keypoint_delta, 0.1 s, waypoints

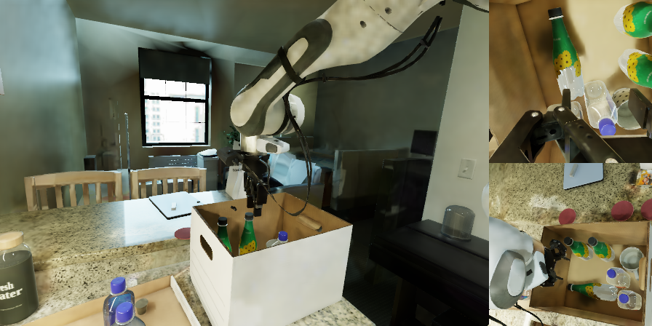R 37 260 643, 1 100 0, -28 0 96, 60. Camera 549, 1 19 98, 100 -4 0

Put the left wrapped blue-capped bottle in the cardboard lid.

R580533555496499501501499494
